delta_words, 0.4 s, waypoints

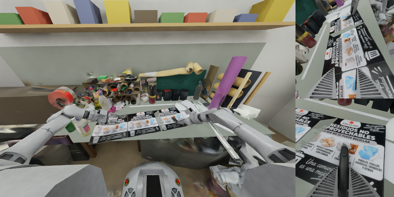R 303 628 587, -35 76 54, 84 0 54, 24. L -265 537 535, 66 62 41, 12 45 -88, 52. Base. Camera 651, -1 51 86, 100 2 0

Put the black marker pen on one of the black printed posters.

R left 1 up 1 away 1 close 24 L right 0 open 1 B500500500
